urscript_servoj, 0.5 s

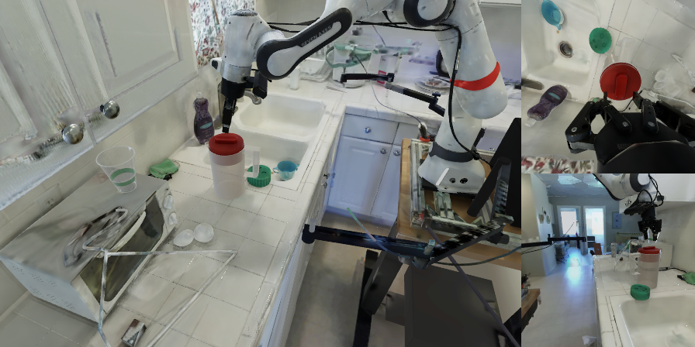R joints 3 33 20 -85 -16 129 10, 722 240 277, 20 5 -98, -29 96 -1, 62. Camera 321 1041 780, 26 -74 -62, -94 -33 0
servoj([0.0503, 0.5827, 0.3477, -1.4813, -0.2714, 2.2521, 0.1666])
rq_move(76)

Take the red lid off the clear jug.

servoj([0.0623, 0.5945, 0.3480, -1.4579, -0.2394, 2.2084, 0.1230])
